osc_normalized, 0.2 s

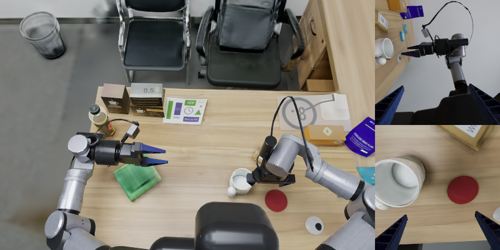R 327 -219 142, 1 0 -100, 0 -100 0, 103. L 370 157 305, 0 -100 0, 0 0 100, 103. Camera 14 54 1301, 43 2 -90, 3 -100 -1

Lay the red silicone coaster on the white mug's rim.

[-0.067, -0.166, -0.070, -0.004, 0.001, -0.003, -1.00, 0.000, 0.000, 0.000, 0.000, 0.000, 0.000, -1.00]
